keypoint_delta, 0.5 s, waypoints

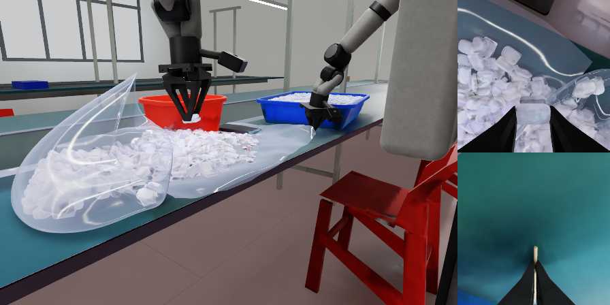R 288 214 1040, -8 98 20, -95 -1 -32, 1. L -72 88 581, 4 100 -1, -28 0 -96, 30. Camera 213, 0 27 96, 100 0 0

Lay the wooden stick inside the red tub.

R495472490495501498504501500 L430501432500501512493501494
